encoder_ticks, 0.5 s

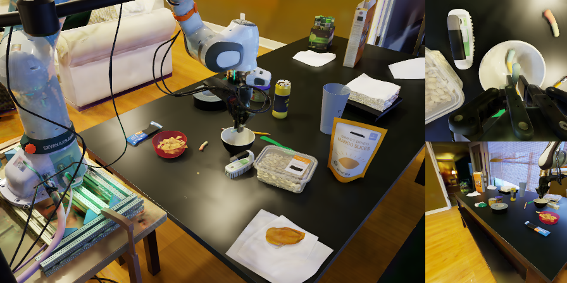R joints -31 26 4 -126 -4 153 -5, 494 -244 98, 0 0 -100, 30 95 0, 14. Camera -312 -816 716, 63 53 -57, 65 -76 0
1699,2348,2094,614,2001,3790,1986,14

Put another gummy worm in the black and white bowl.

1704,2402,2088,629,1994,3827,1992,0
